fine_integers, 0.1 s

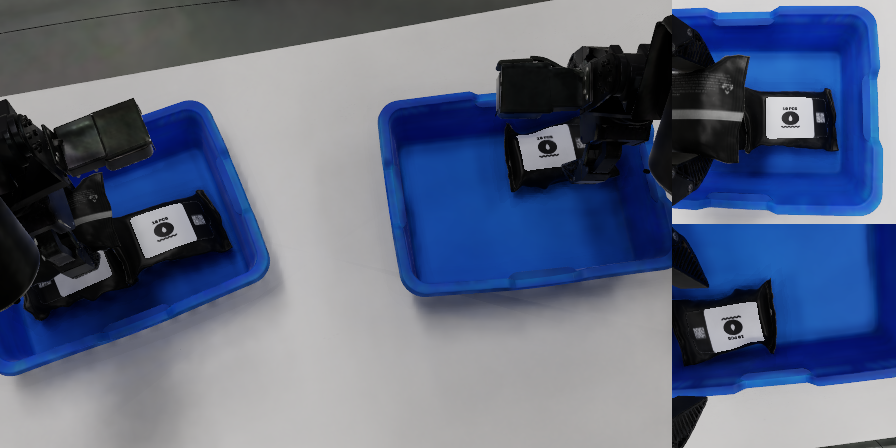R 542 -270 105, 28 -4 -96, 94 -20 28, 90. L 514 285 132, 10 -3 -99, -97 -20 -9, 66. Camera 210 65 921, 31 -6 -95, -19 -98 0
54239,-26955,10529,22647,18452,2890,9050,51402,28454,13201,-24010,19547,-1482,6575

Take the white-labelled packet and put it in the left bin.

54272,-27566,9755,22528,18376,2772,9046,51743,29262,13041,-23788,19400,-1127,2516
